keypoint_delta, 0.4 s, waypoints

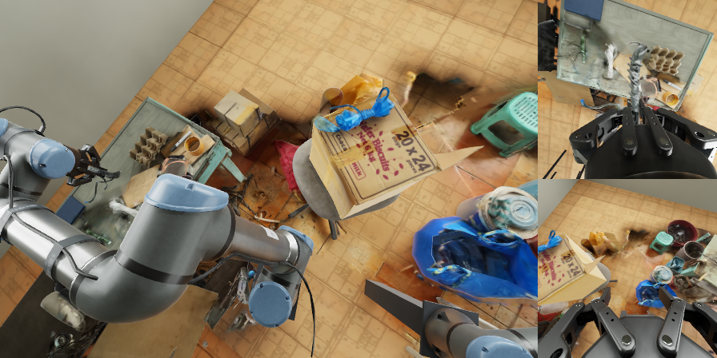R 621 520 77, 12 88 45, 97 -2 -23, 87. L -630 711 223, 0 100 0, 27 0 96, 17. Camera 1047, -10 96 25, 99 11 0

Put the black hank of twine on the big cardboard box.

R500500500496500501504500499 L508469523495501483504500516
